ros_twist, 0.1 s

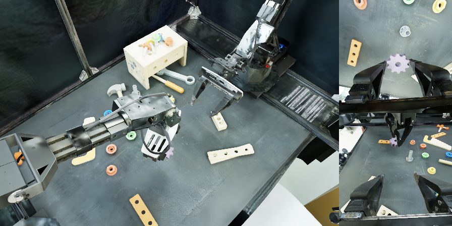R -26 -142 127, -7 91 -40, 100 7 -1, 63. L -36 31 107, 7 2 -100, 37 -93 0, 51. Camera -273 230 765, 40 -38 -84, -69 -73 0

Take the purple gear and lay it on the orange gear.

right_twist: {linear: {x: -0.004, y: 0.094, z: -0.029}, angular: {x: -0.05, y: 0.01, z: -0.02}}
right_gripper: {position: 0.063}
left_twist: {linear: {x: 0.042, y: -0.081, z: 0.015}, angular: {x: 0.01, y: -0.01, z: 0.13}}
left_gripper: {position: 0.010}
